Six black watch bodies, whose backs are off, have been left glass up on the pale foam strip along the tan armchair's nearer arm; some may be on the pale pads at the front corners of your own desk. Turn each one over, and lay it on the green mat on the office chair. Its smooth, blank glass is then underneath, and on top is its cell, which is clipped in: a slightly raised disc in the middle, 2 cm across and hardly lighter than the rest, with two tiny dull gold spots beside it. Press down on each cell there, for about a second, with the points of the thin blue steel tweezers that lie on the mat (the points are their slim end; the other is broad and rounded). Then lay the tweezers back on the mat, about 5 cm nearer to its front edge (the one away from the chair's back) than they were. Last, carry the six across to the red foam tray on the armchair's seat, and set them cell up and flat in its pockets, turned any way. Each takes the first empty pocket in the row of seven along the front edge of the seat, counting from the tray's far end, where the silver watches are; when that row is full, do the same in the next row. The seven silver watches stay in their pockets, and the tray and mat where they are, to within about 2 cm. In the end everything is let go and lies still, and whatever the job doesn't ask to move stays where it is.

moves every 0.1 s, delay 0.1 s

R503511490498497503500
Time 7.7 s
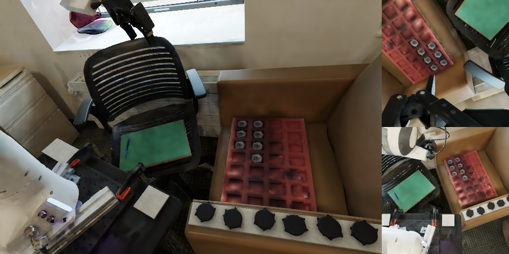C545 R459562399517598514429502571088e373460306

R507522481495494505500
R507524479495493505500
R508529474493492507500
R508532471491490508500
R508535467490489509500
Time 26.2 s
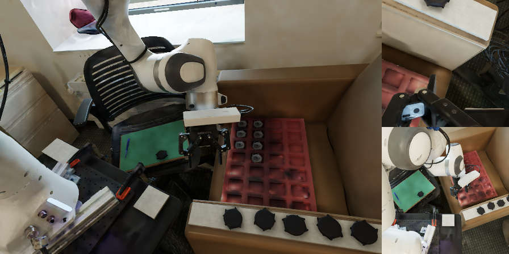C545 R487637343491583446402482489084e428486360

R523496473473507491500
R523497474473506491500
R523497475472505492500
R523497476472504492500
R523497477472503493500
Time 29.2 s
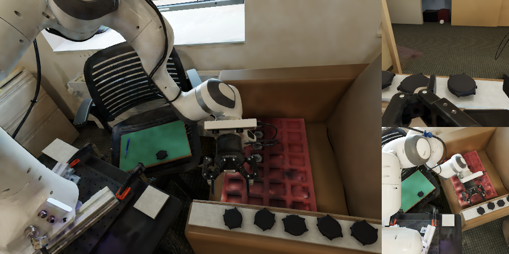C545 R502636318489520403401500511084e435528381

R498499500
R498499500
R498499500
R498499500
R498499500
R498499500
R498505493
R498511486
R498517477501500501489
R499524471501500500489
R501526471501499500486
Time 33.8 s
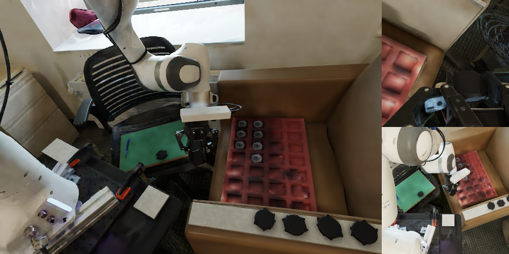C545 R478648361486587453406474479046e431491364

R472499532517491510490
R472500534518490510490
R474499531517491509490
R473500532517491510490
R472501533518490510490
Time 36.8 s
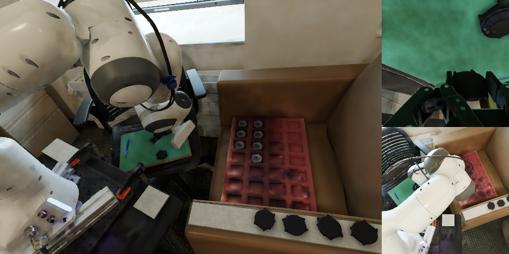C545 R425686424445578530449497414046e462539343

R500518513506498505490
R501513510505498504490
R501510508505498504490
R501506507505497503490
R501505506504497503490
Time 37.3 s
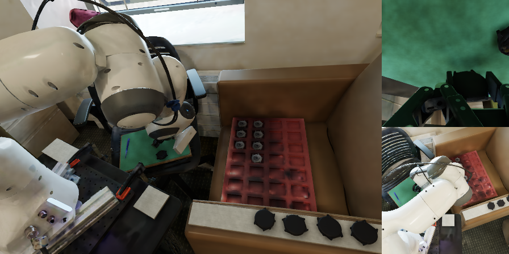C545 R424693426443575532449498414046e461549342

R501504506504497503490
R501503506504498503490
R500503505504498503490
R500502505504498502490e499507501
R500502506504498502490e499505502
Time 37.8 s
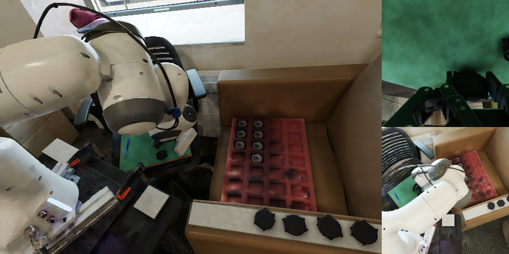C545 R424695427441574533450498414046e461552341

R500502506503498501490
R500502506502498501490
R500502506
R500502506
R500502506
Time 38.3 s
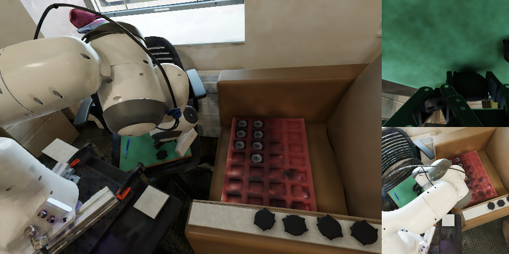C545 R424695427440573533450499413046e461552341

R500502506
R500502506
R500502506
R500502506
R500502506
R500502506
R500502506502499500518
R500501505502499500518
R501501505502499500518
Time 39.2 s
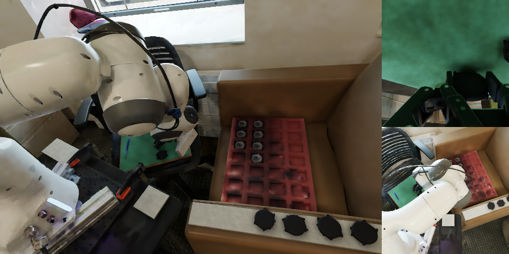C545 R424695427440572533451499413052e461552341

R501500505501499500512
R503485502500500498507
R506470499498501496500
R516450489494502492511
R524434477489503489507
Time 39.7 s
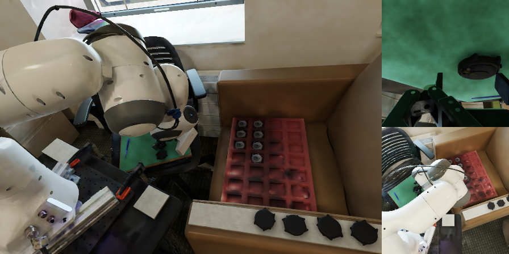C545 R425695429441573535450501414069e461551342

R531437464486502488509
R534446454483501488500
R535459447482501489500
R526471454484501491500
R525476455485501492500
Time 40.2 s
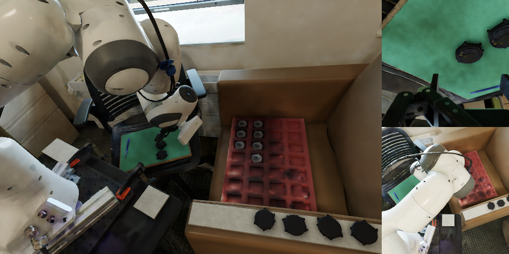C545 R436680422451583527447497415079e460530345

R525478455484502492500
R529478452483502492500
R524479459486502494500
R525476459485503494500
R526475457485504493500
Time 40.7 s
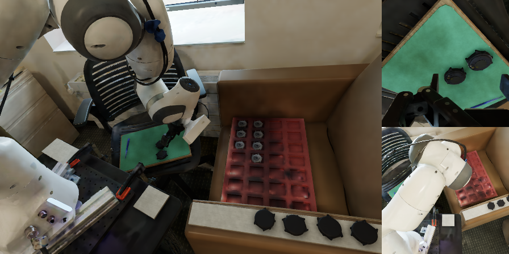C545 R448677410461591515444489418079e456517350

R528474453483504492500
R521475460486503494500
R521473460485504493500
R522473459485505492500
R525472454483506491500
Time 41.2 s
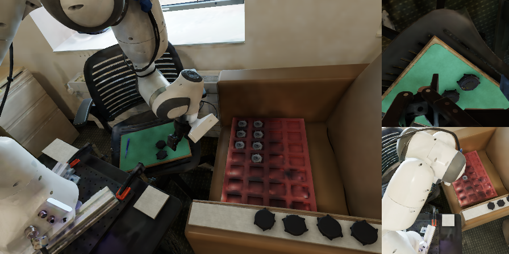C545 R458674400469595504440483422079e451510354

R517475462487504493500
R517473461486505493506
R519472459486505492506
R522472454484506490500
R524470453483507489500
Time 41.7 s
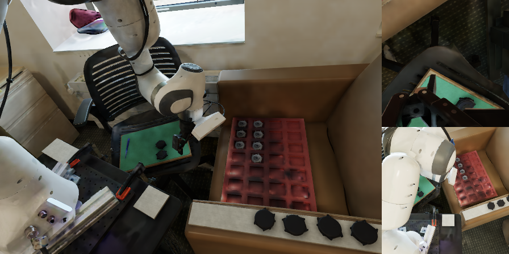C545 R468670389479597491434479428085e444504360

R523468453483508489500
R520468456484508489500
R520468455484508488500
R520468454484508488500
R516470457485507489500
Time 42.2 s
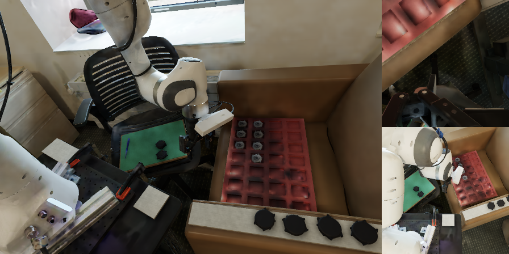C545 R481663375494596472425477438085e435500368

R516469457485507488500
R516469456484508488500
R513471459486508489500
R514471459486507488500
R515472457485507487500
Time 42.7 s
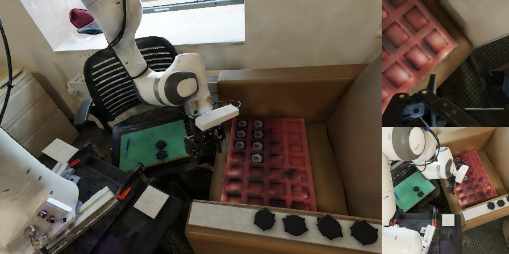C545 R490656364506590457418480446085e428499374

R512476460486507488500
R513477459485507487500
R514477457483506486500e483507516
R512480461485505489500e487506512
R514478460485505488500
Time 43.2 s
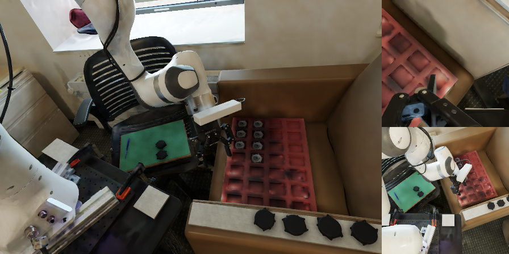C545 R498648352518579441413485453085e420501381

R517476458484505486500
R514479463486505488500
R516477462484504487500
R517476461482504486500
R514479466485503488500
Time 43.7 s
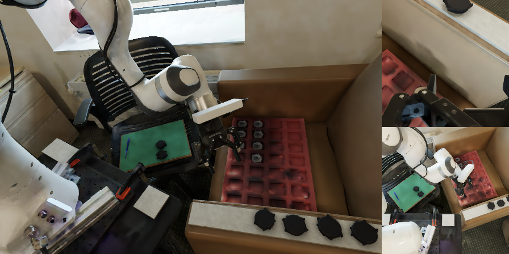C545 R504641341527565428410491458085e415507387

R516477464483502487500
R518475460481502485500
R520473456479502484500
R520475456479501485500
R517481463482501487500
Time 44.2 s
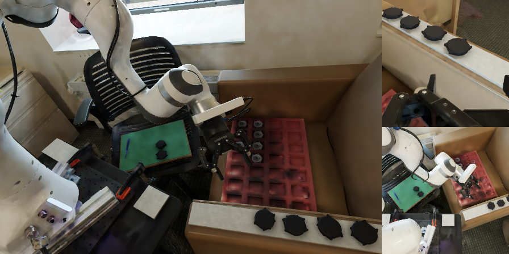C545 R510634331534546418409496459085e410516393

R513490467485501490500
R510497471488501492500
R508501474490501494500
R506501476492502495500
R505500478493502495500
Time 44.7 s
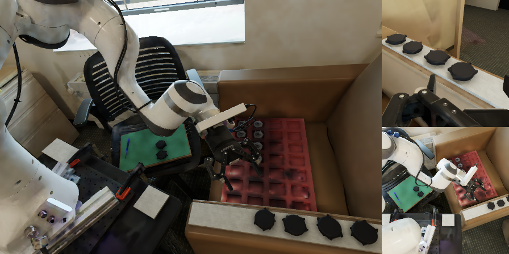C545 R515633324540530413409498458085e408529396

R503500480494503496500
R502500480495503496500
R501500480495503497500
R501501480496503497500
R499500482497504497500
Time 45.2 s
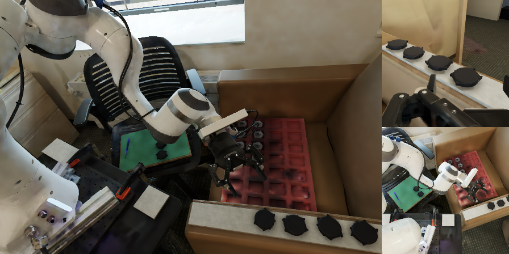C545 R517635321542524412410499457085e408536397

R498498484498504498500
R497497486499504498500
R496497486499504499500
R496496486500504499500
R495496486500504499500
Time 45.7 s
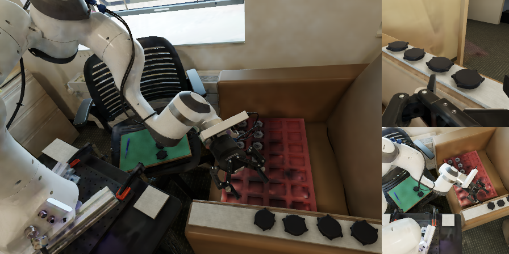C545 R518636319542521412410499456085e408539397

R496498488500504499500
R496499492501503500500
R496500497
R496501502
R496500504
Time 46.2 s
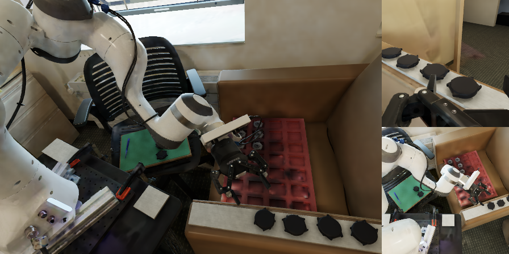C545 R518635315540520411409500459085e411539396

R496500504
R497500501
R498500499
R498500497
R499500497
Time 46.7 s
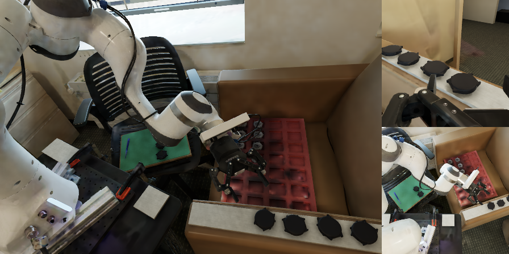C545 R517635317540522411409500460085e411537396

R499500498
hold
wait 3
R504507494
R508513487
R512521479500500500489
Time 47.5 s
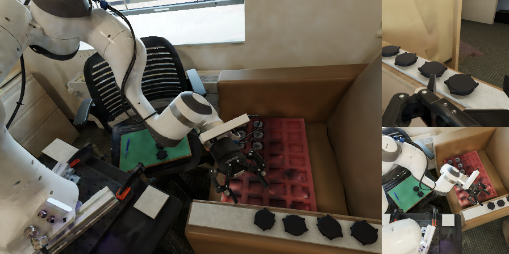C545 R517635315539522410408499460085e412538396

R517527473500499499489
R520528473499498499485
R521528475499498498494e524530488
R518521484498497498495e519523490
R515516493499497498500
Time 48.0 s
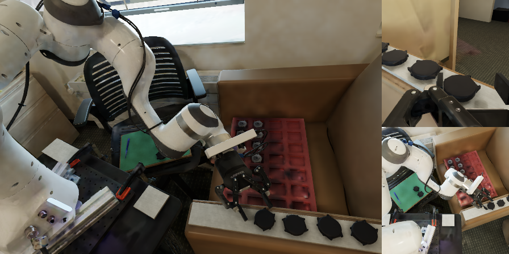C545 R519642306537522410408499462067e418541393

R512511499
R509507502
R507506502499498499495
R506506500499498499495e505505497
R505506499499499499460e507504496
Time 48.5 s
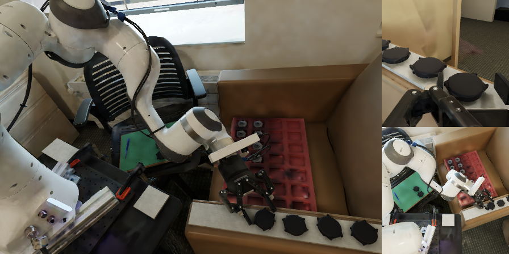C545 R521644306539522410408500460062e421543392

R504505497499499500460
R503503497499500500460
R502500498499500500460
R498488504503500501460
R496476509506500503460
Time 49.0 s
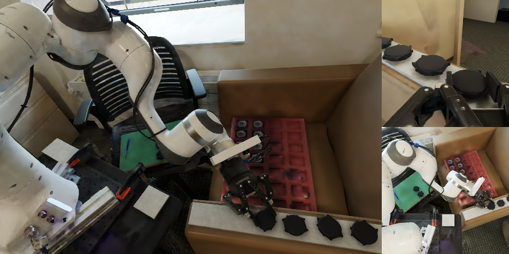C545 R522645306540521411409500459046e422543391

R489467521512500507460e496433498
R480460532518500511490e493408493
R469468541521501515490
R460479546522501517490
R462489536518501515490
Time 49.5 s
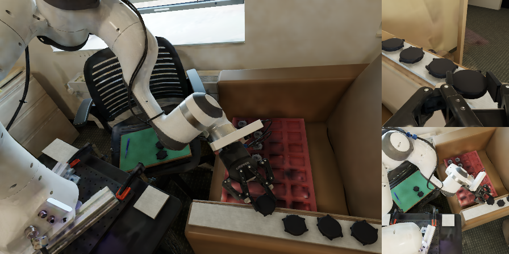C545 R523637314539534414409500458046e422529390

R460499536516499516490
R460505537516498517490
R466507531513498516490
R466507534514498517490
R465507536515498518490
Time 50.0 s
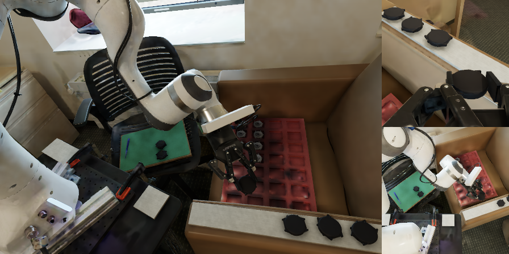C545 R514637327535552422410493456046e420511386

R468506532514498516490
R466506535515498517490
R464506537515497518490
R465506534514497517490
R464506536514496518490
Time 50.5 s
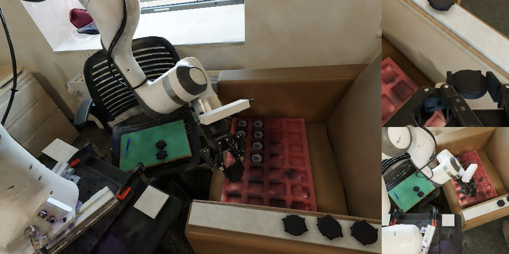C545 R507641339528566430414485452046e422502380

R462507537514495519490
R464507534513495518490
R463507535513495518490
R462507536513494518490
R464506534512494517490
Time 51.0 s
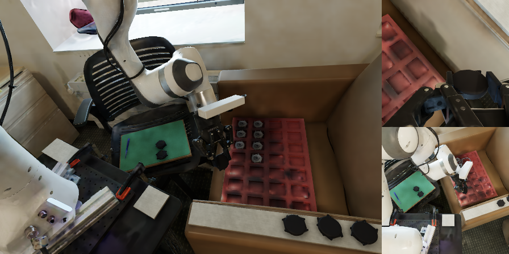C545 R498645354517580442421476444046e426495373

R463507535513494517490
R462508536513493518490
R464508534512493517490
R465509535513493517490
R465509537513492517490
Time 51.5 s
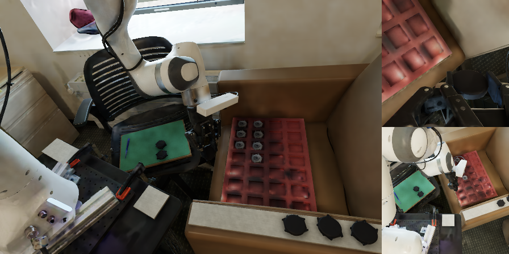C545 R489649366506588453429471436046e429493368

R467509535513493516490
R467511536513492516490
R466512537514492516490
R468513535513493515490
R467515535514493515490
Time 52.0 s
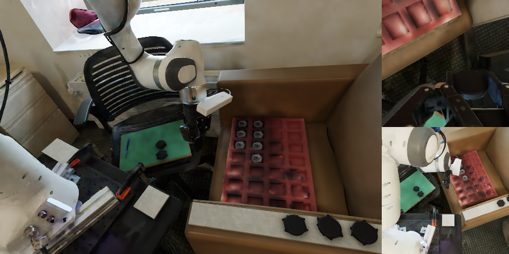C545 R479653380493594467439470427046e434493363

R467519536514493515490
R467521534514494515490
R467524535515494515490e524520488
R466525536516495515490
R468524535515495513490
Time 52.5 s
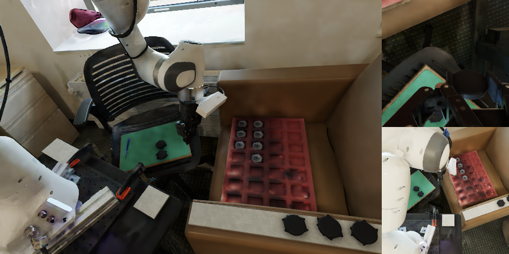C545 R469657394477596483449473418046e441497358

R467526536516496513490
R466527538517497513490
R467526535517498512490
R466527536518499512490
R465528536519500512490
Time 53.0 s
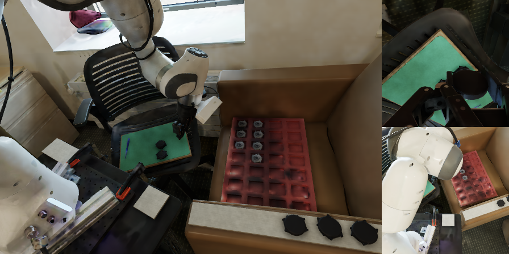C545 R460663407464593500453482413046e449505352

R467526533517500511490
R467529534517501511490
R466532535517501511490
R467532534517502511490
R468539531515502511490
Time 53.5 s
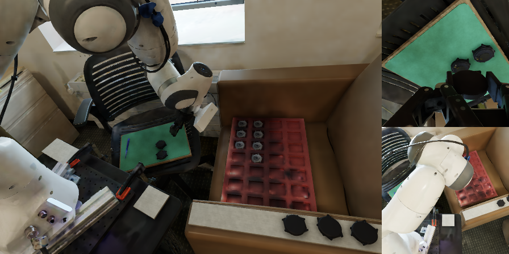C545 R452670418452586518453492412046e457519346

R470545527514502511490
R472547525513501510490
R474542521511501508490
R477538517508500507490
R479533513506500506490
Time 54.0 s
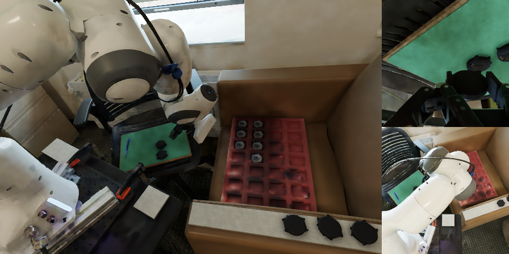C545 R448682425445578529451498413046e462535342

R481529511505499505490
R480524508504498505490
R480520506504497505490
R480518504503497505490
R479516504503497505490
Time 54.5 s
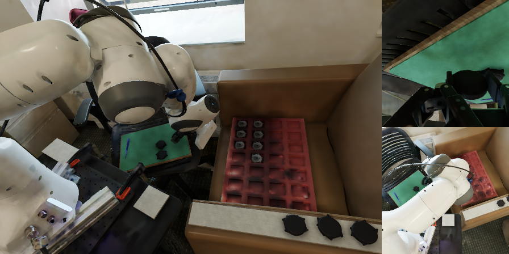C545 R447690428443575533449500414046e462546342

R479515503503497504490
R478515503503497504490
R478514502502497504490
R478511501502497504490
R478509501502497503490
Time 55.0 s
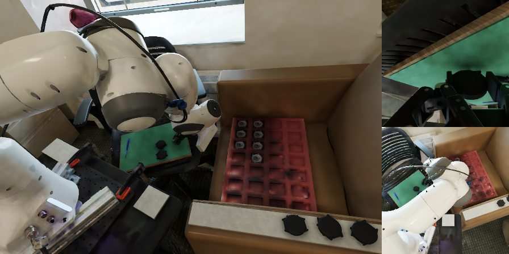C545 R447694429442574535449500414046e461550342

R478506501502497503490e496504510
R478505500501497503490e497502510
R478505499501496502490
R478505499500496502490
R481506498500496501490
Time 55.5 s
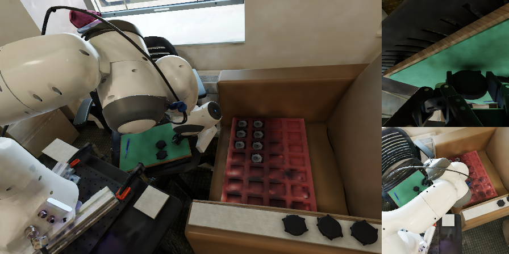C545 R446694429441572536449501414046e461551342

R486505497499497501490
R493503496
R494503495
R494503495
R494503496
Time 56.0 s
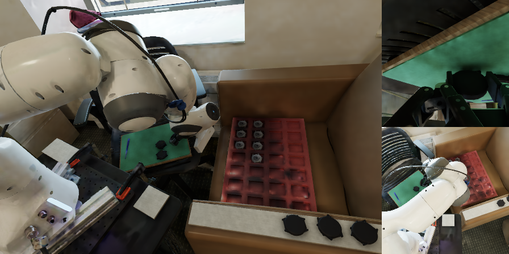C545 R443695430440571535450501413046e460552344

R494503496
R494503496
R494503496
R494503496
R494503496
R494503495
R494503496
R494502495499499500518
R494502495499499500518
R494502495499499500518
R496501496499499500512
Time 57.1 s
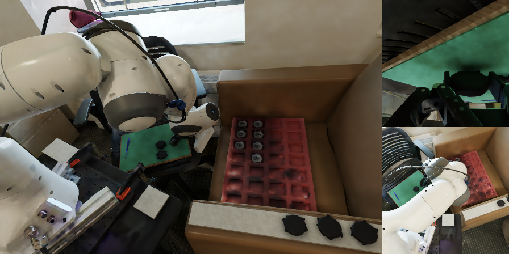C545 R442695429439571535451500413056e460551344

R503486497498501498507
R509472498498502495500e503465501
R518451490494504491511
R525434482491505487507
R530436471488505486509
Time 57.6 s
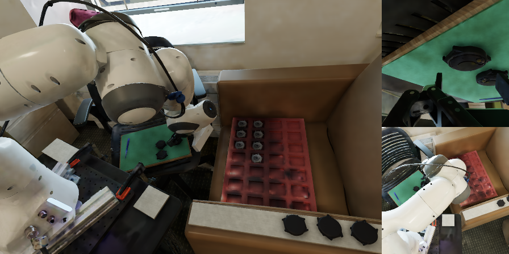C545 R444689429443575534449501414076e460543345

R532445461486506486500
R532457455485506487500
R524470463488505490500
R524476465488506490500
R526478466488506490500
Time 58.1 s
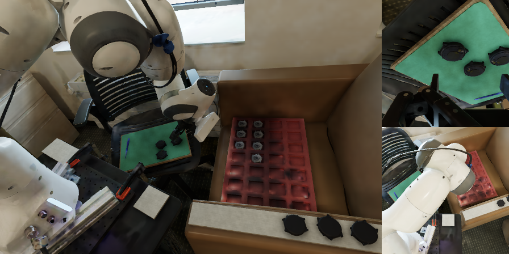C545 R455675417455585525445496416079e458522346

R529478464487507488500
R524480471490506490500
R525478471489506490500
R526477470489507489500
R530476466487508488500
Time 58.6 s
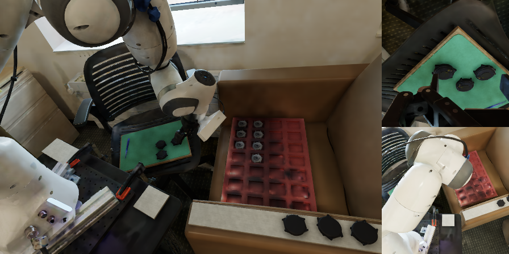C545 R464671407464592517441492420079e454512348

R523479473490506490500
R523478473489506490505
R524478471489506489505
R527478466487507488500
R528477463486507487500
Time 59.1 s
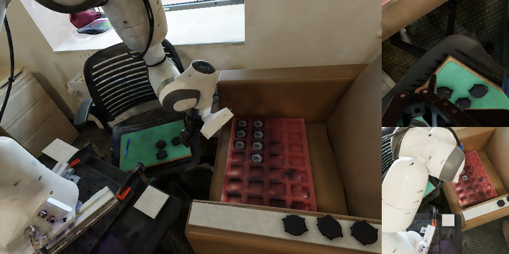C545 R475666395477597505433488426084e447503354

R528476463486508486500
R527476465486508486500
R526477465486508486500
R526477465486507486500e477484515
R523479466487507487500e480487513
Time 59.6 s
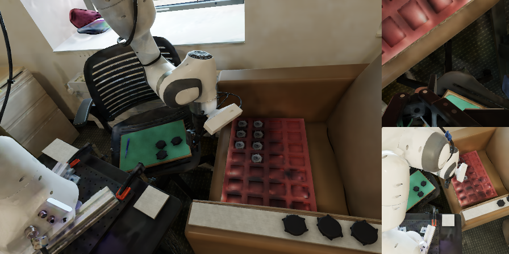C545 R486660382491599489426486434084e440497360

R523480465487507487500
R523480464486507487500
R521482467487507488500
R520482467486507488500
R520482466485507489500
